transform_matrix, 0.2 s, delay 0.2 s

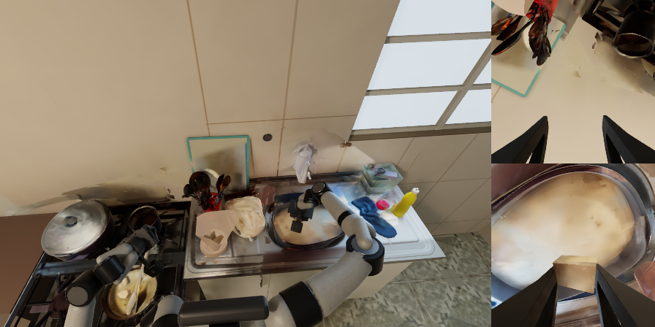R 427 -310 289, 9 -4 -100, 42 91 0, 30. L 284 262 508, 78 -2 -63, -31 86 -41, 47. Camera -129 -46 1221, 70 -4 -71, -8 -100 -2
right matrix: -0.905 0.417 0.086 0.427 0.415 0.909 -0.040 -0.310 -0.095 0.000 -0.996 0.289; gripper: 0.030
left matrix: -0.550 -0.307 0.777 0.284 -0.512 0.859 -0.023 0.262 -0.660 -0.410 -0.629 0.508; gripper: 0.047

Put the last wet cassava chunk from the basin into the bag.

right matrix: -0.973 0.209 0.096 0.417 0.216 0.975 0.060 -0.225 -0.081 0.079 -0.994 0.345; gripper: 0.000
left matrix: -0.551 -0.306 0.777 0.284 -0.511 0.860 -0.023 0.261 -0.660 -0.409 -0.630 0.508; gripper: 0.048
